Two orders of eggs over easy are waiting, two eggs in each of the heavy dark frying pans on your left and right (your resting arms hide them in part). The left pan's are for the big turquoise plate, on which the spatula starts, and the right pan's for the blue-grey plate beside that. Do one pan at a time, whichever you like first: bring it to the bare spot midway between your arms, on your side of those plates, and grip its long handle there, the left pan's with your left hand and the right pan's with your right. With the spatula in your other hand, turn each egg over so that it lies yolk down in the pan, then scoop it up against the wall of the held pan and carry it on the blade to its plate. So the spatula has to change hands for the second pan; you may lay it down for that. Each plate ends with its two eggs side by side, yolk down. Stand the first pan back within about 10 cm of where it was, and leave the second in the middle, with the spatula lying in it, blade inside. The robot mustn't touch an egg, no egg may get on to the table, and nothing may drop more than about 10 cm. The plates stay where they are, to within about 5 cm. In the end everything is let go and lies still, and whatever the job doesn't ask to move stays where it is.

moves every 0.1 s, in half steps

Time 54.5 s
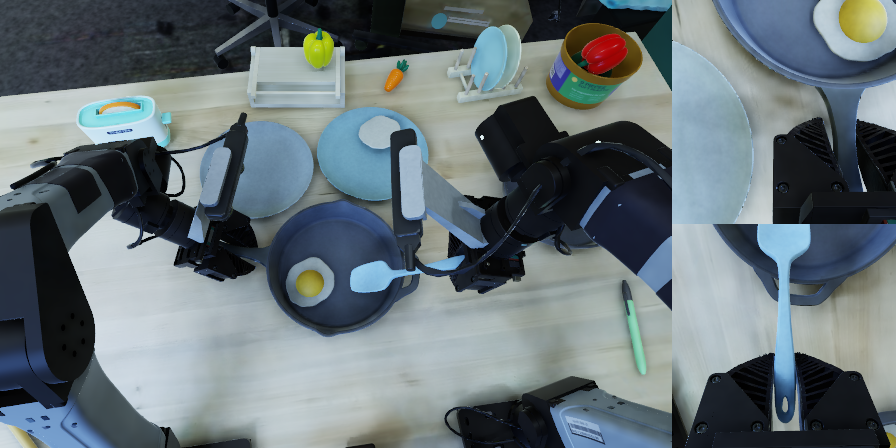C565 R535642297474597498505503600016 L466662308564576486484496401021

R481506510507494507490
R481500512507494507490
R481496512507494507490
R481496510507496507490
R483496510508496505490
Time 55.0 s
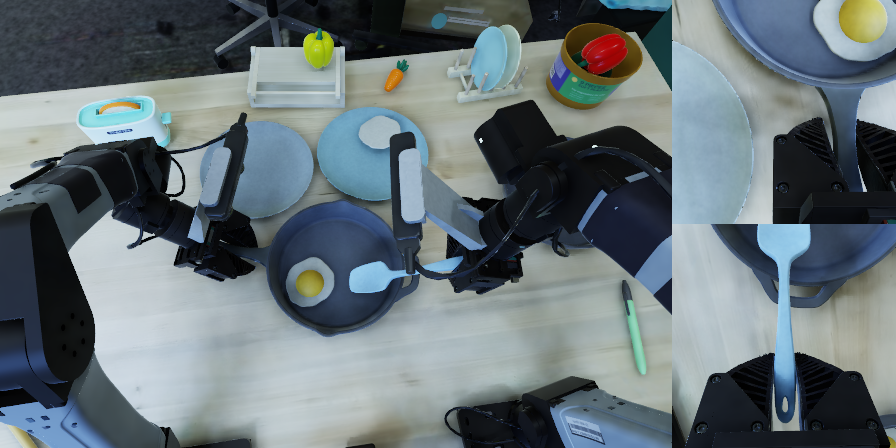C565 R535643297474596499504502600016 L466662308564576486484496401021

R483496510508496505490
R485496509506496505490
R491498505
R496498504
hold
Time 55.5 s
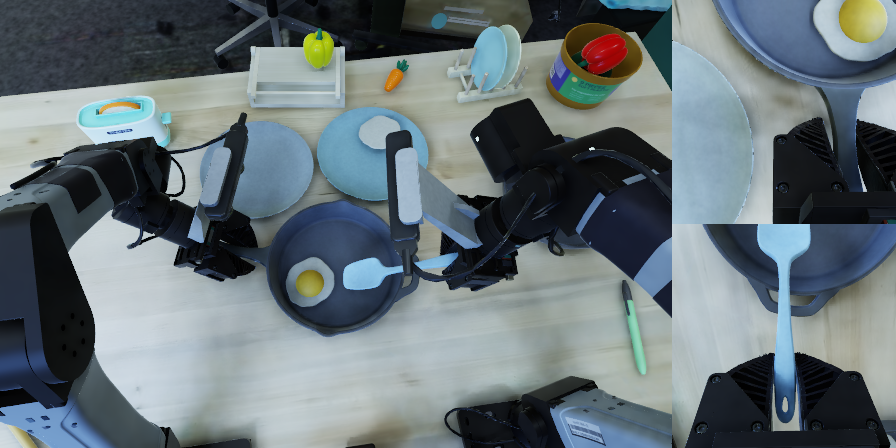C565 R533642298472596501502499600016 L466662308564576486484496401021

hold
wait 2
R500512498
R500520498
R500526500
R500518502
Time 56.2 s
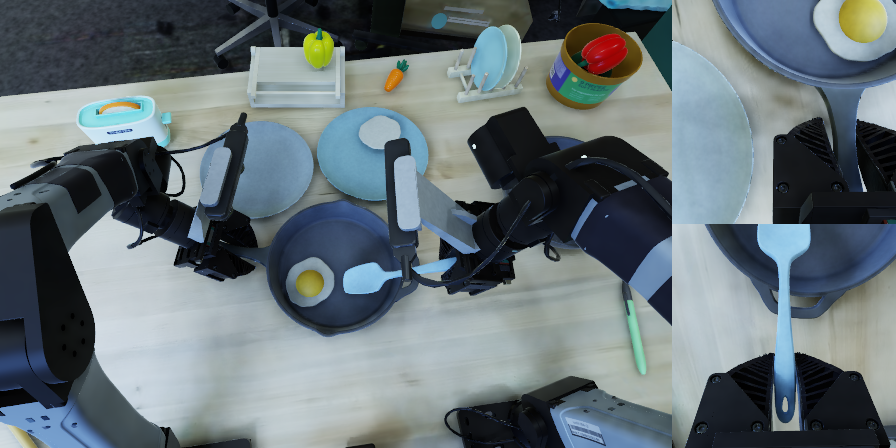C565 R533645298472596500502500600016 L466662308564576486484496401021

R499514506
R499516506
R500518504
R500520504
R500518504
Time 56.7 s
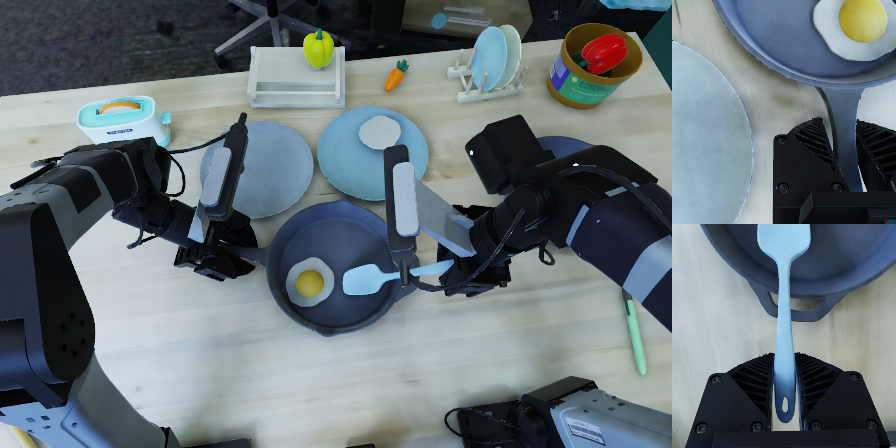C565 R533648298471596501502499600016 L466662308564576486484496401021

R500514504
R500508504
R500506502
R500506502
R500506500
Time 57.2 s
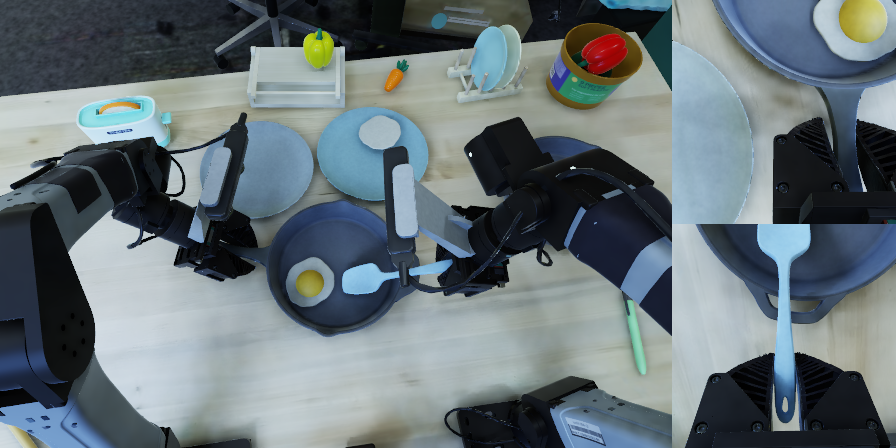C565 R533649298471596502502498600016 L466662308564576486484496401021

R500504500
R500504498
R502504498
R502504498
R502504498
R502504500
R502504500
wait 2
